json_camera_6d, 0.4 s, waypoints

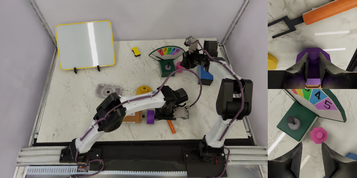R 285 -156 1042, -49 -28 82, 78 -56 28, 38. L 127 147 967, 11 50 86, -7 87 -49, 20. Camera 963, -3 -50 -87
{"right": {"position": [0.285, -0.156, 1.042], "rotation": [-0.386, -0.777, -0.497, 0.778, -0.564, 0.276], "gripper": 0.038}, "left": {"position": [0.127, 0.147, 0.967], "rotation": [0.991, 0.008, -0.134, -0.074, 0.868, -0.491], "gripper": 0.020}}

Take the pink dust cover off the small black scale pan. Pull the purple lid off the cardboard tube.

{"right": {"position": [0.285, -0.156, 1.042], "rotation": [-0.386, -0.779, -0.495, 0.779, -0.562, 0.277], "gripper": 0.038}, "left": {"position": [0.117, 0.128, 0.918], "rotation": [0.991, -0.002, -0.136, -0.070, 0.852, -0.518], "gripper": 0.000}}
